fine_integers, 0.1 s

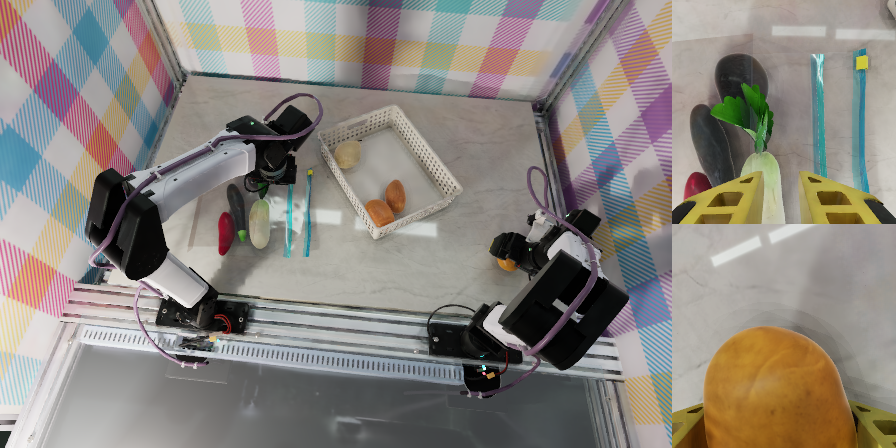R 210 -397 31, 38 10 -92, -28 -93 -22, 64. L 306 182 147, 43 18 -89, 10 -98 -15, 18. Camera -185 3 860, 47 3 -88, 10 -100 2
21032,-39697,3092,-28821,4850,-5501,6384,30557,18235,14713,-28968,-893,-6624,1802

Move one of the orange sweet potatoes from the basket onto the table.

21256,-40736,3395,-29258,5022,-5842,2260,30543,18185,14689,-29015,-895,-6587,1836
